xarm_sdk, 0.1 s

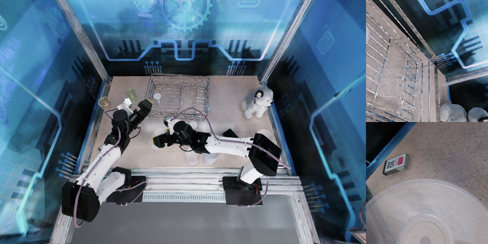R 198 120 181, 33 83 -45, 67 -54 -50, 82. L 325 188 251, 88 -44 -20, -5 -49 87, 93. Camera -170 1 957, 50 1 -87, 1 -100 0
right.set_servo_cartesian([197.9, 120.2, 181.0, -132.1, -47.5, 11.9])
right.set_gripper_position(753)
left.set_servo_cartesian([324.8, 187.7, 251.3, 102.7, -26.7, 57.7])
left.set_gripper_position(848)

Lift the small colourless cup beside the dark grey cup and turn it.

right.set_servo_cartesian([227.1, 91.7, 230.1, -107.9, -37.1, -13.2])
right.set_gripper_position(660)
left.set_servo_cartesian([324.8, 187.7, 251.2, 102.7, -26.7, 57.7])
left.set_gripper_position(850)
